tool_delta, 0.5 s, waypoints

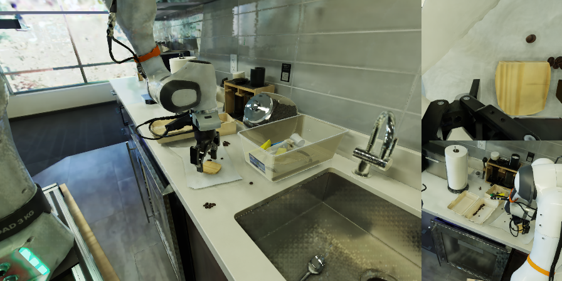R -35 408 605, -1 100 0, 51 1 86, 87. Camera 593, -3 46 89, 100 6 0

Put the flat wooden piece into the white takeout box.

R498506506500500500496
